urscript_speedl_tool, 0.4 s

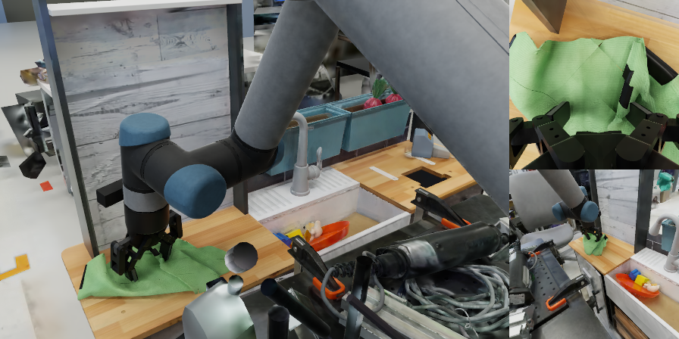R -198 527 639, -11 99 8, 62 0 78, 68. Camera 544, 0 45 89, 100 0 0

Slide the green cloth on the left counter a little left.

speedl(in_tool([0.003, 0.001, -0.029, 0.00, 0.00, 0.00]), a=5)
rq_move(51)
